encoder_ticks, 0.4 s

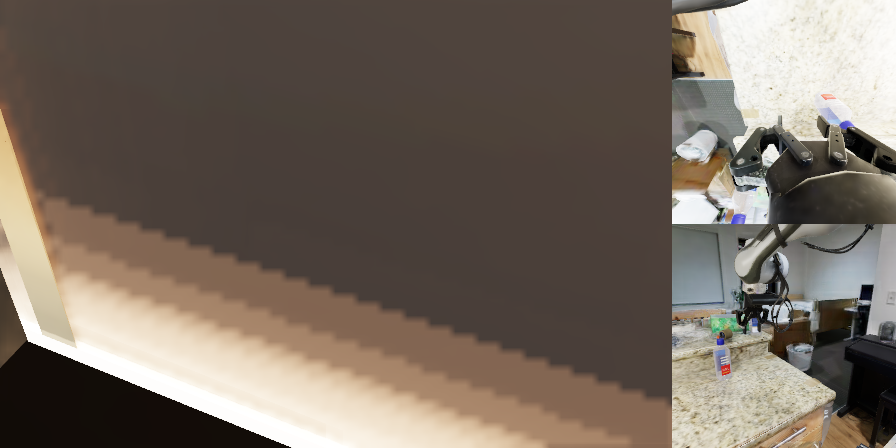R joints 17 13 -5 -109 0 134 13, 645 135 208, 20 1 -98, -1 100 1, 65. Camera 129 945 849, 31 -68 -66, -91 -41 0
2237,2195,1993,806,2045,3567,2195,65

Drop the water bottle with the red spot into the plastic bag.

2287,2288,2006,936,2016,3533,2282,65
